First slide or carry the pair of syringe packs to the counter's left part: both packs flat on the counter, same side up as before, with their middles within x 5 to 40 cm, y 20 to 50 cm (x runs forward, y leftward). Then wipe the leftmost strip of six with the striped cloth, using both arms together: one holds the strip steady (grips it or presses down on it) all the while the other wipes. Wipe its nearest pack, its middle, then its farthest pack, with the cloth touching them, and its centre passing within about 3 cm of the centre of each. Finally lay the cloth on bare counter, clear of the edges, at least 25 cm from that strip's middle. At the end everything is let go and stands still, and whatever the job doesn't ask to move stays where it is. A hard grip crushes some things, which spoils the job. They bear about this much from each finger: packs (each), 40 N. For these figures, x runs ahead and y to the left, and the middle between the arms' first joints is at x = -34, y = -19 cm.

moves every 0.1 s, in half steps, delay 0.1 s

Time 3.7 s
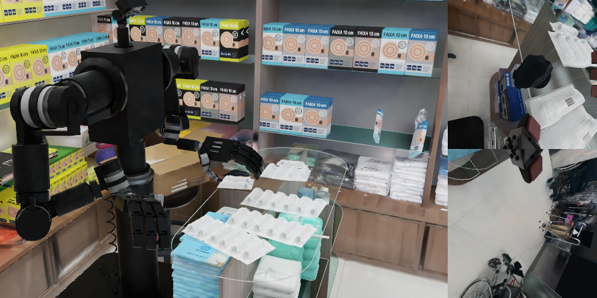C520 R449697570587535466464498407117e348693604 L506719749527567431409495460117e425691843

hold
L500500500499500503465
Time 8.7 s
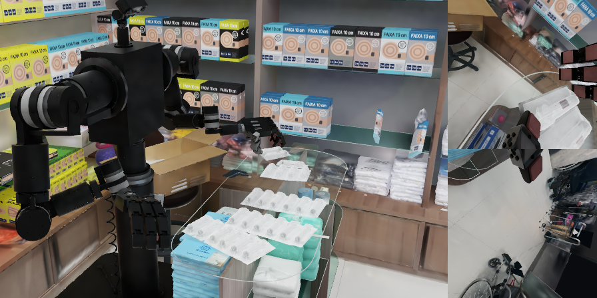C520 R449697570587535466464498407117e348693604 L552717832565567464455495411083e433686857

R544496529512478509500 L500500500500500500536
R571492538518468515500 L500498500500500500509
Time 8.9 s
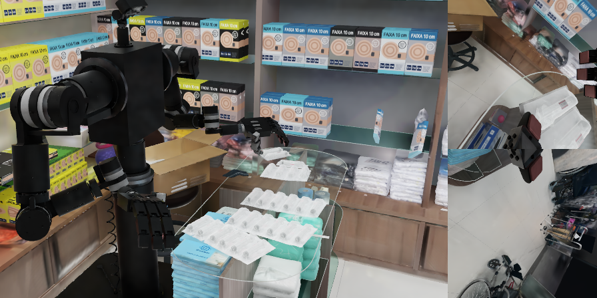C520 R452697572588539472470500405117e349693604 L553717832565567464455495411113e433686857

R591490546523462523500
R597484545522462526500 L496472495
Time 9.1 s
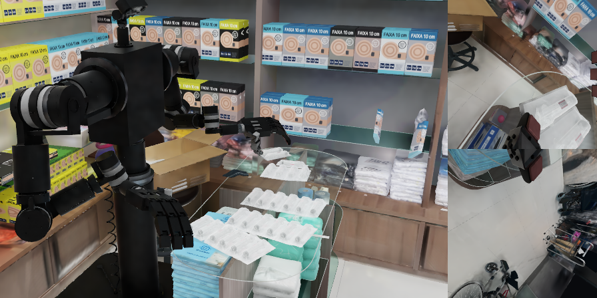C520 R461697577587549488483505402117e352693602 L552717832565567464455495411118e433686857

R599482545520460527500e586506490 L494446489501502497500
R600482547518458525500e603500480 L474448452502510493500
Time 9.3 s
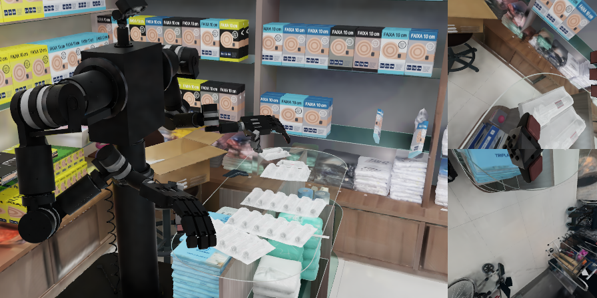C520 R471696582580559505498512401117e360694600 L552713831565567464455496411117e433686857

R600482547516460526500 L453458417504518494500
R599482549512458528500 L444478405503520497500
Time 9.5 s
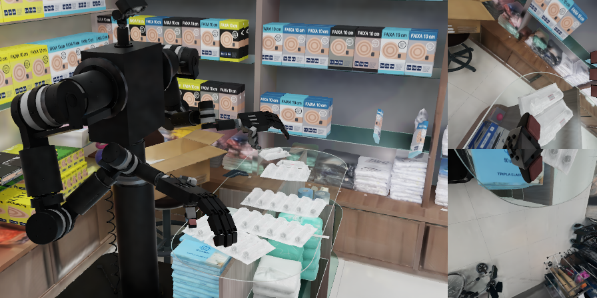C520 R482695588571567522513519403117e372693597 L548707824565565461450498413117e431686856

R598484554511454526500 L443492402502520499500
R591486556509452520500 L440498400504522499500
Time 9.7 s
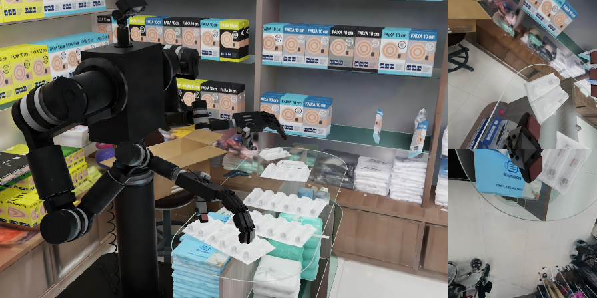C520 R493694594557573537527525407117e387691592 L542705814563565457444500417117e427686854

R583488559506452517500 L442500400503522497500
R570496564507452514500 L440502400504522499500
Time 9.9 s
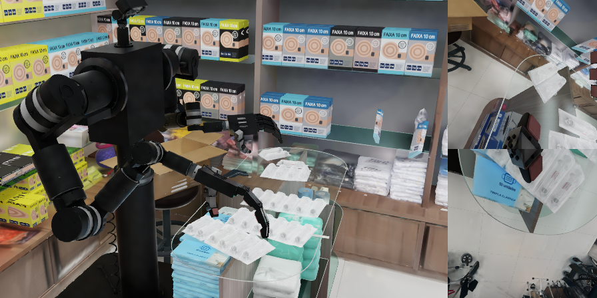C520 R502693601543576549542531415117e398686587 L536705803559565453437502423117e423687851

R561498567510450509500 L440500398502522499500
R544502569511452502500 L442500400502520499500e463500462
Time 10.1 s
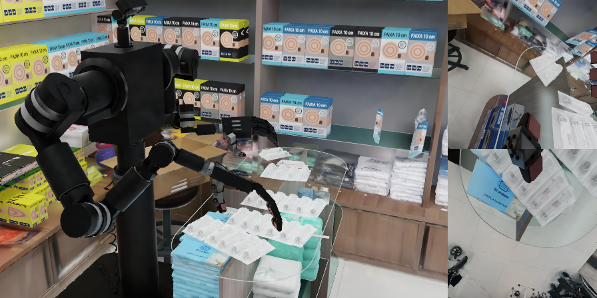C520 R510693609528576558557536426117e406682583 L529705791556565449430503428117e420687848

R533506569514456497500 L442500400504520499500e465500462
R521512569518458498500 L447504413502518499500
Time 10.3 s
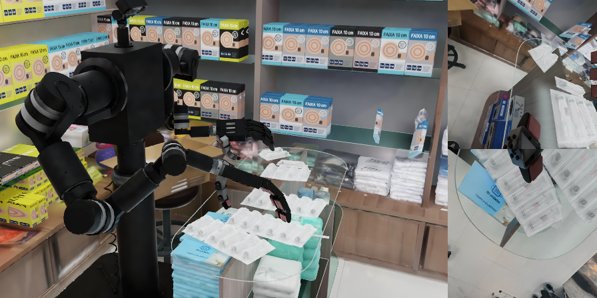C520 R514693617517573566570539440117e409680579 L523705780552566445425504434117e416687844

R513514570520458497500 L455506423501516497500
R508514569522460496500 L468512446501512497500
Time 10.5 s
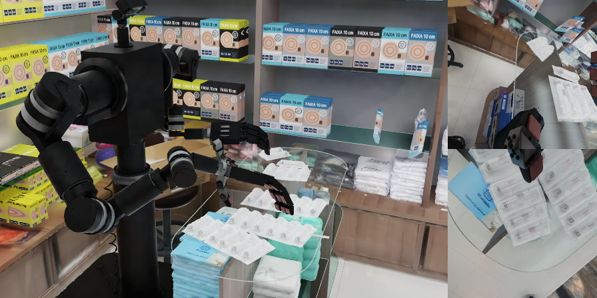C520 R516694625506568573579541455117e409678577 L517706771549566442421505439117e414687842

R506514570525460499500 L480516467500508500500
R513516572522458503500 L493510486e488498491
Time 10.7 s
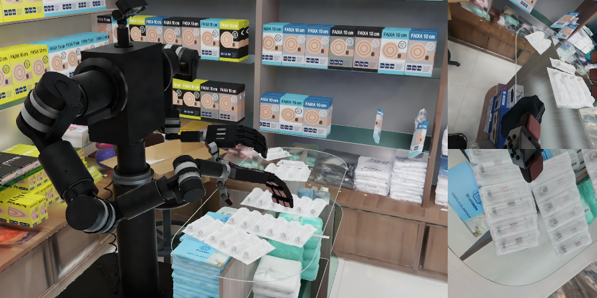C520 R517696633494562579586543473117e411678576 L514707766547566441418506443117e414688840

R518514574519456506500 Le487496492
R533518567510460509500
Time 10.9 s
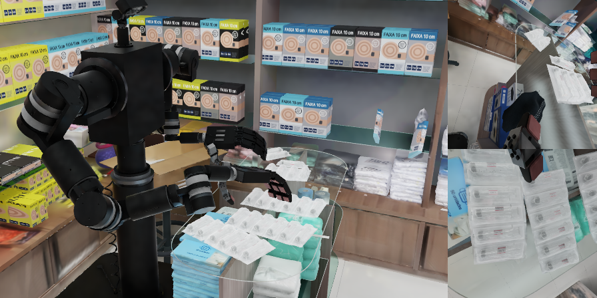C520 R519698641480556581589545491117e416676580 L514708764546566440418506444117e413687840

R546522558500464511500
R533524537498478507500
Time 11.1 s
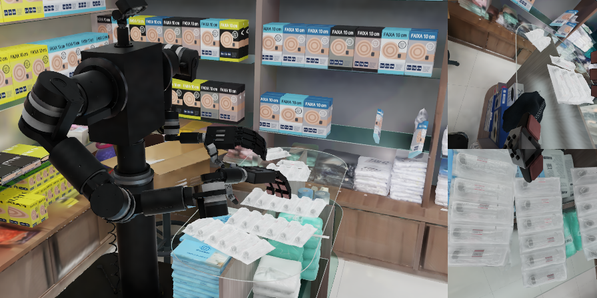C520 R523701647466553577587548506117e425671585 L514708764546566440418506443117e412687839

R514528516499492504500
R502520506
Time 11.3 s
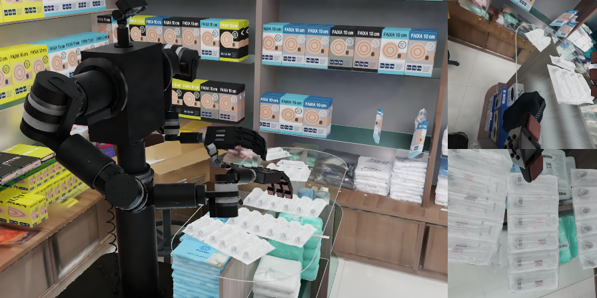C520 R526704650460553574586550511117e432667590 L514708765546566440418506443117e412687839

Le490498495
Le490498495
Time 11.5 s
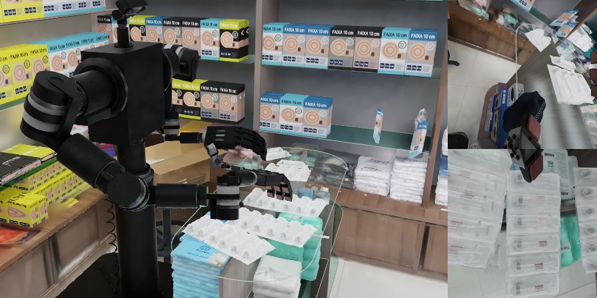C520 R526705651459553574585551512117e433667591 L514708764546566440418506443117e412687839

hold
hold
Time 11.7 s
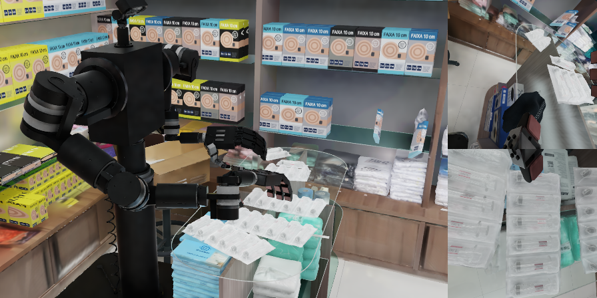C520 R526705651459553574585551512117e433667591 L514708765546566440418506443117e411687839

hold
hold
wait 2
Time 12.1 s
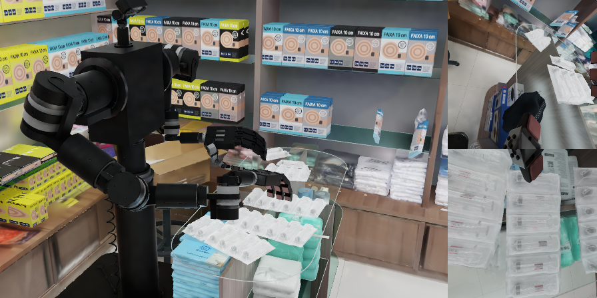C520 R526705651459553574585551512117e433667591 L514708765546566440418506443117e411687839

hold
R504512505 L500506500500500500460
R505522509 L501512502500502500460
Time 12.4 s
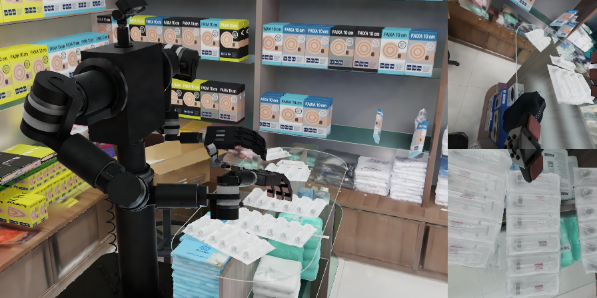C520 R526706651459553574585551512117e433667591 L514708765546566440418506443096e411687839

R503528508 L501518502503504501486
R501530504 L501524502503504501481
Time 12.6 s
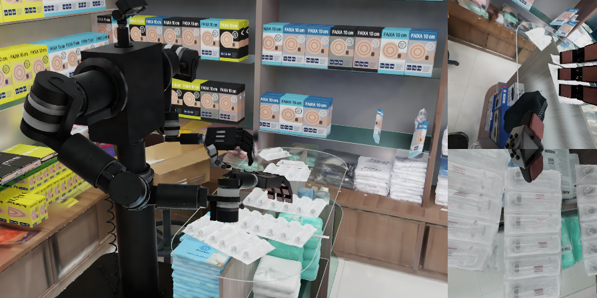C520 R527708652459553574585551512117e433667593 L514710765545566440417506444068e412687840

R498526501 L501524502501502502500
R497524499 L501524502501502504500e496498499
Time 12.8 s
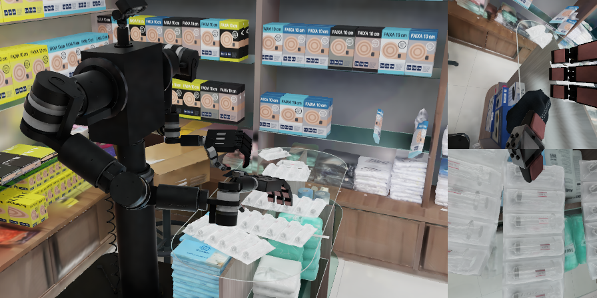C520 R527711652459553574585551512117e433667594 L514713765544567440416505445059e412687841

R499518496 L501522502
R496512495 L501520502501500504500
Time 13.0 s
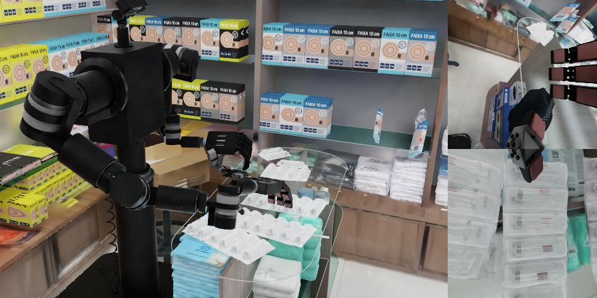C520 R527714652459553574585551512117e433668595 L514715765543567439416505446059e412687841

R497508497 L500514500
R499504498 L500510500
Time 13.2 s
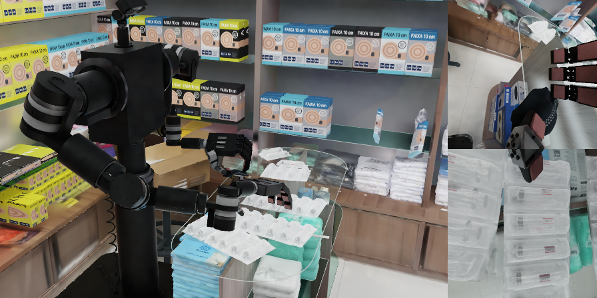C520 R526714651459553574585551512117e432668595 L514717765542568440416504446059e412687841

L500506500
Re496504508
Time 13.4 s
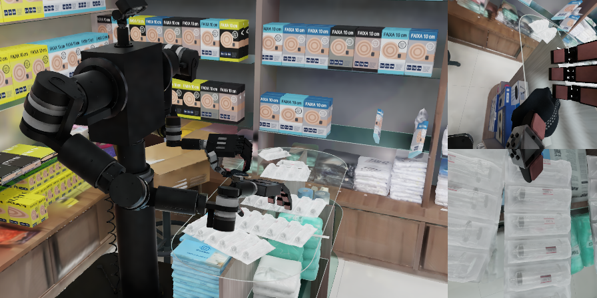C520 R526715651459553574585551512117e432668595 L514718765542568440416504446059e412687841

Re496504508
hold
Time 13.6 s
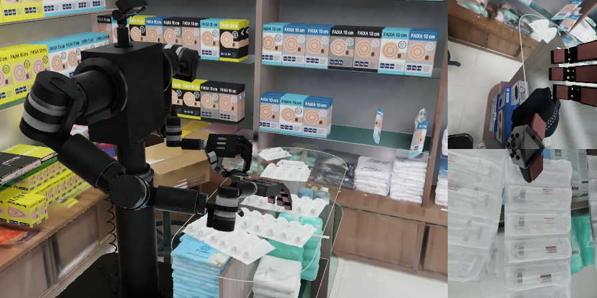C520 R526715651459553574585551512117e432668596 L514718765542568440416504446059e412687841

hold
hold
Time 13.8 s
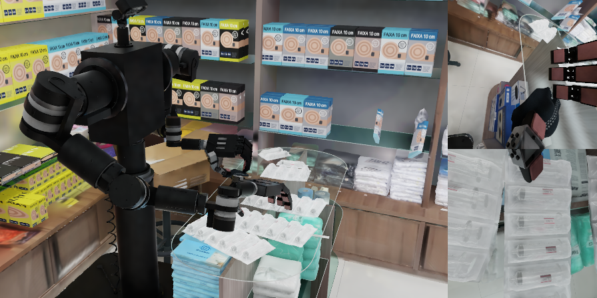C520 R526715651459553574585551512117e432668596 L514718765542568440416504446059e412687841

L500500500501500502460
L500500500501500502460
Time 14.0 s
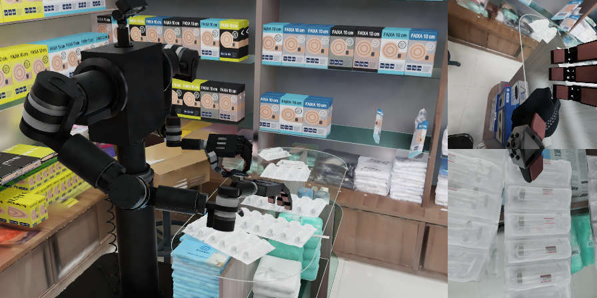C520 R526715651459553574585551512117e432668596 L514718765541568440416504446038e412687841

L499500498498500501484
L500500500500500500481
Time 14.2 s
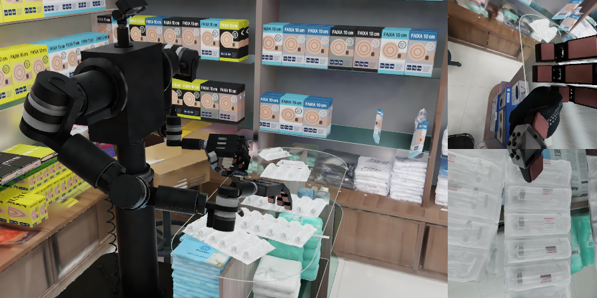C520 R526715651459553574585551512117e432668596 L514718765541569440416503446010e412687841

hold
hold
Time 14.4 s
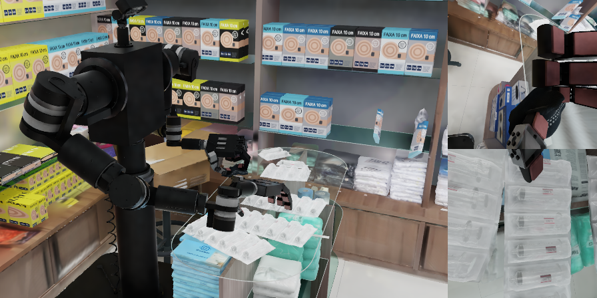C520 R526715651459553574585551512117e432668596 L514718765541569440416503446000e412687841

hold
L500494500
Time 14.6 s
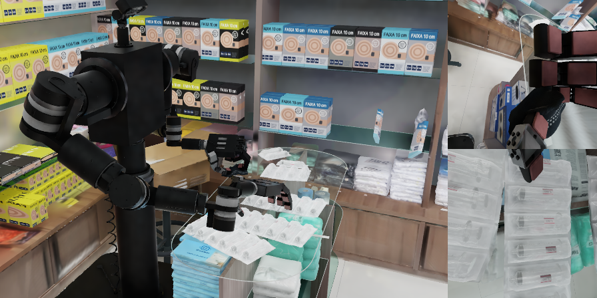C520 R526715651459553574585551512117e432668596 L514718765541569440416503446000e412687841

R500504500 L500490500
R500504500 L514478491499500496500
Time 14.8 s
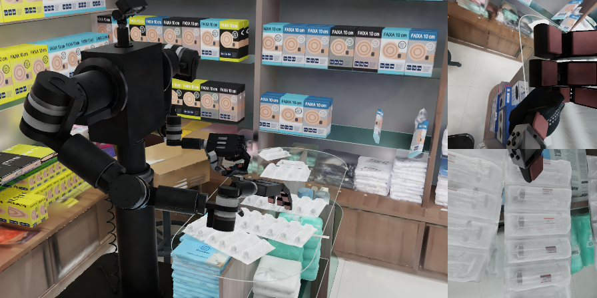C520 R526715651459553574585551512117e432668596 L514717765541569440416503446000e412687841

R500504500 L527466482497500492500
L550456469497500492500
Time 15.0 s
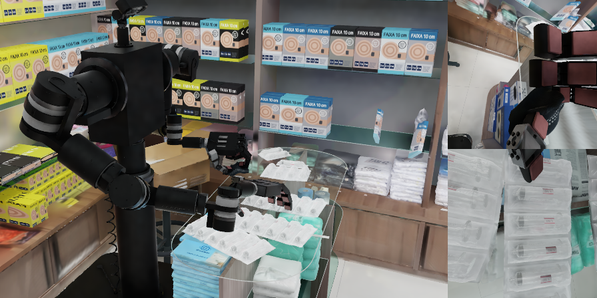C520 R526715651459553574585551512117e432668596 L516715764542568440416505446000e413687839

L568450458498500490500
L562462459497500491500
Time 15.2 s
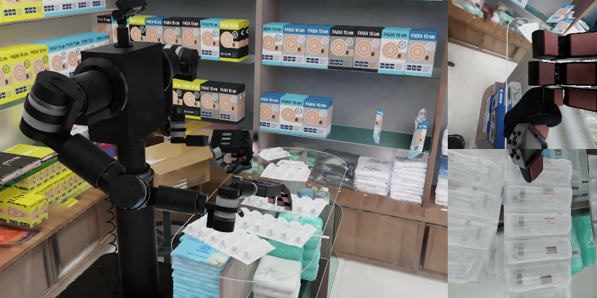C520 R526715651459553574585551512117e432668596 L522710760544566439416507446000e416689835

L553476464
L529488481
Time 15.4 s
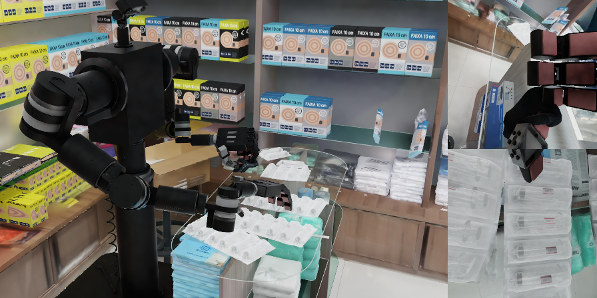C520 R526715651459553574585551512117e432668596 L529706756546564439416509446000e420691830

L505496496
hold
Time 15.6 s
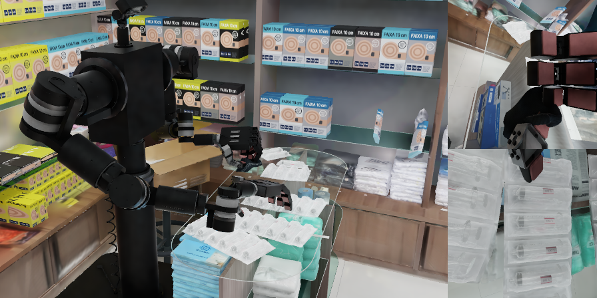C520 R526715651459553574585551512117e432668596 L531705754546564439416509446000e422692828

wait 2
L504498471496510501500
L508498440491520503500
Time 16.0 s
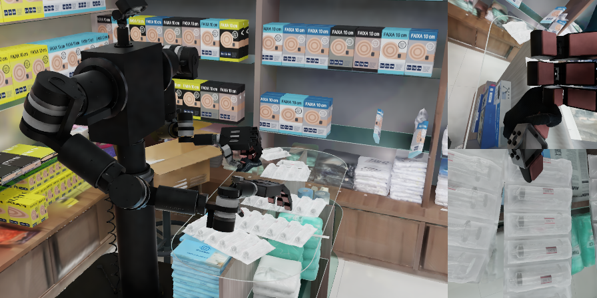C520 R526715651459553574585551512117e432668596 L531705753545564437415508448000e423692828

L514496416487530505500
L517494396486538507500
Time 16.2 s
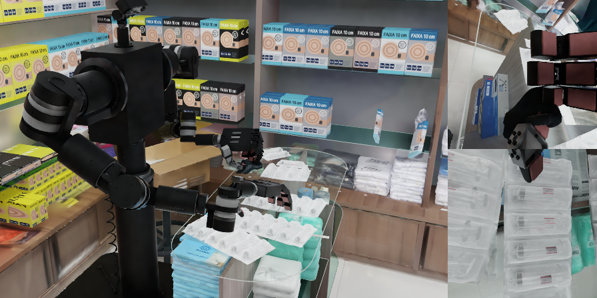C520 R526715651459553574585551512117e432668596 L532705744537562431410505456000e426693828

L519492393486538509500
L519492393487538511500
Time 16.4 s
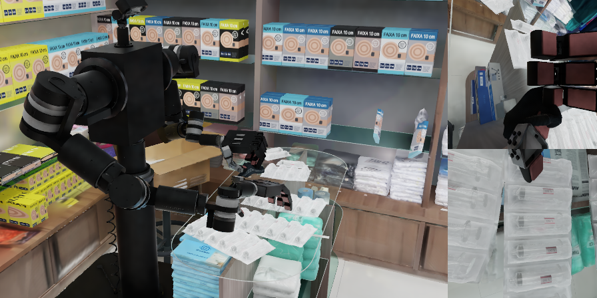C520 R526715651459553574585551512117e432668596 L533705732524559423405499470000e435694828

L519492393488538513500
L521492393487538511500
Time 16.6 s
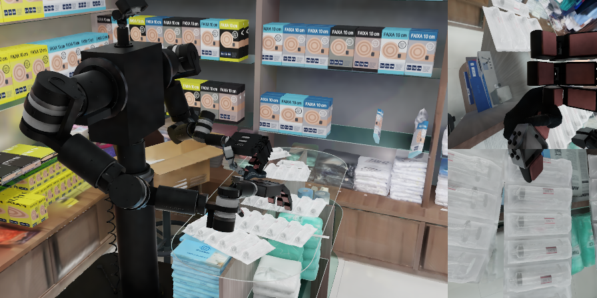C520 R526715651459553574585551512117e432668596 L535704720509556417401493485000e449694829

L513514419493520505500e587490481
L502538448e509502461
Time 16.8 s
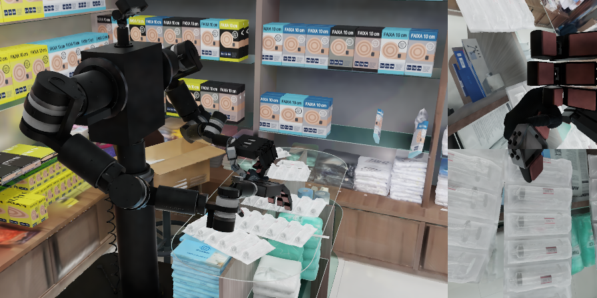C520 R526715651459553574585551512117e432668596 L536705709496552415401489497000e461694828

L493540462
L493536475
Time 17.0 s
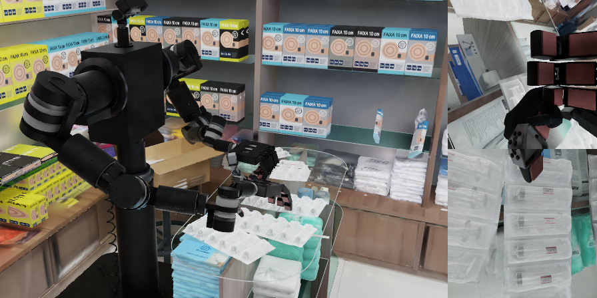C520 R526715651459553574585551512117e432668596 L536709704496552415401489498000e462694824

L496524484
L497514491
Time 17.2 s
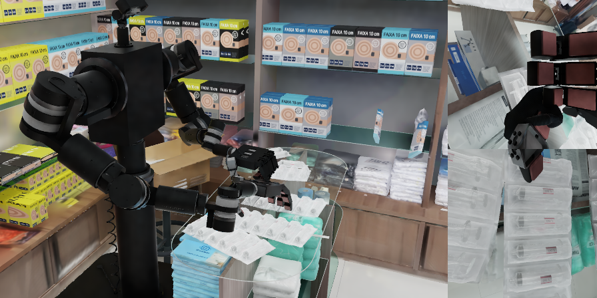C520 R526715651459553574585551512117e432668596 L536712702496552415401489498000e459694821

L497506497
hold
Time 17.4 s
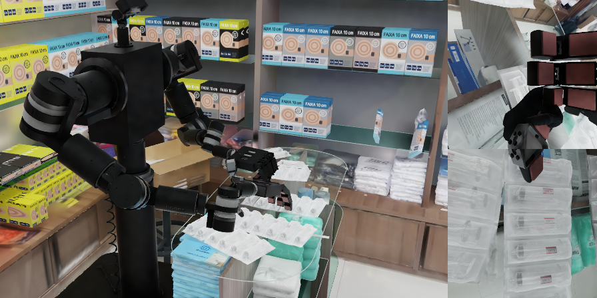C520 R526715651459553574585551512117e432668596 L535714701496552415401489498000e457694820

hold
hold
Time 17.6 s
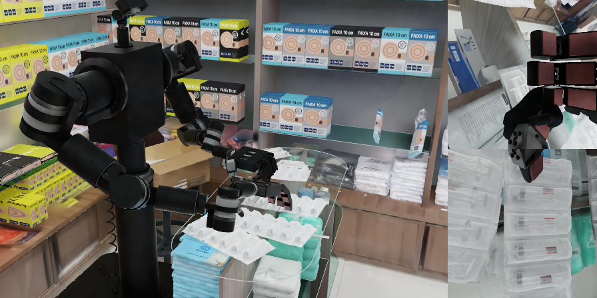C520 R526715651459553574585551512117e432668596 L535714701496552415401489498000e457695820

hold
L505500507
L507500512
L509500520
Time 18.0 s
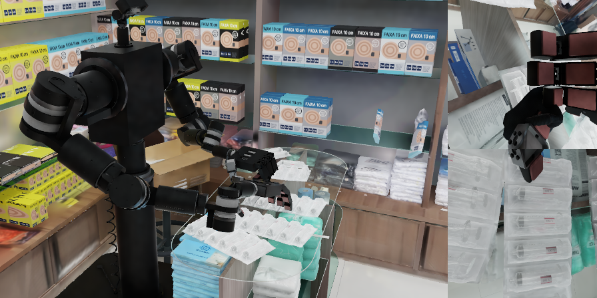C520 R526715651459553574585551512117e432668596 L535714702496552415401489498000e458694821

L511498526
L514492527
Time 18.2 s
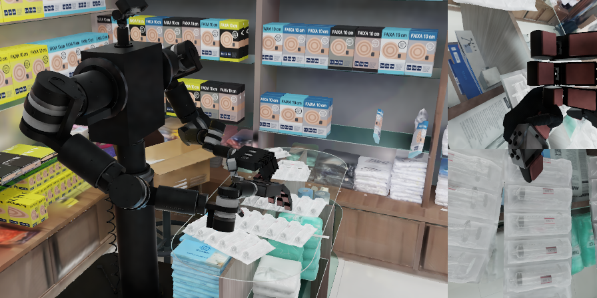C520 R526715651459553574585551512117e432668596 L536714704496552415401489498000e459694823

L515488529
L519468518
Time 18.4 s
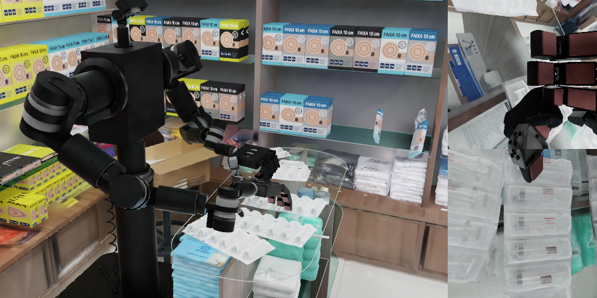C520 R526715651459553574585551512117e432668596 L538713707496552415401489498000e461694826

L525448510502502499500
L553454483505506496500e599474498
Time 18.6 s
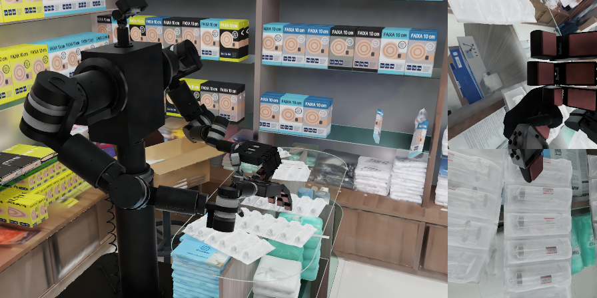C520 R526715651459553574585551512117e432668596 L540708709496553415401489498000e467692828

L581468460506506494500
L594482453505506492500
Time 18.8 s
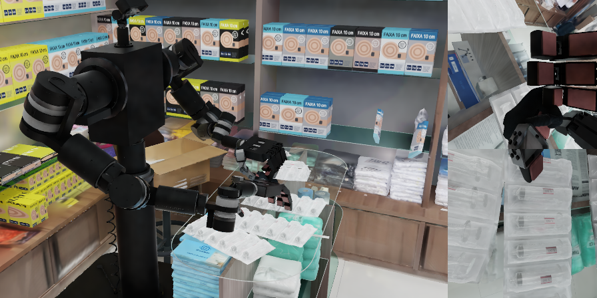C520 R526715651459553574585551512117e432668596 L547705706495555416400490500000e477690827

L595498451505508492500
L566520455506504494500e555472457
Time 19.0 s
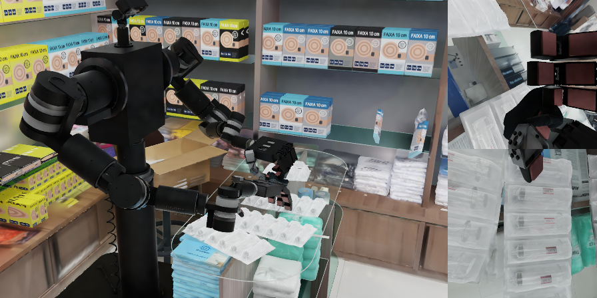C520 R526715651459553574585551512117e432668596 L557704701494557418400493503000e486686823

L539536460505502496500e517490453
L514536469
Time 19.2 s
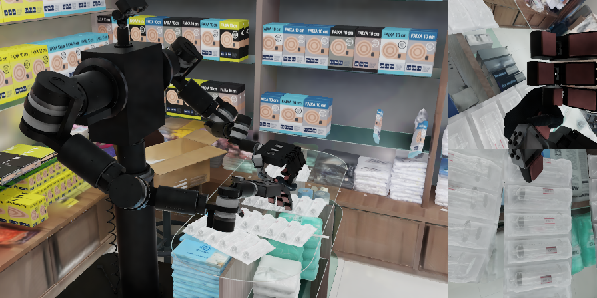C520 R526715651459553574585551512117e432668596 L564707696494558419400495504000e491684818

L497534475
L494524483
